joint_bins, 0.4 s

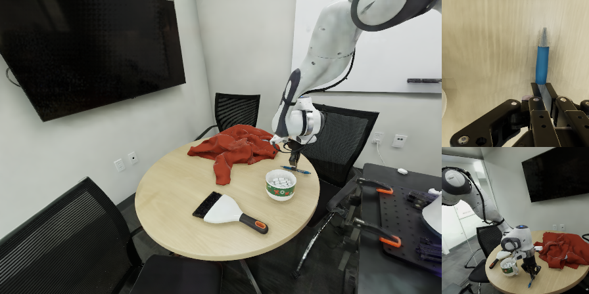R joints 7 40 -24 -129 48 159 120, 456 -199 26, 0 1 -100, 1 -100 -1, 10. Camera 295 570 570, 54 -69 -47, -82 -56 -11

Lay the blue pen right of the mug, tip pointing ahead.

128 128 129 127 128 130 129 2
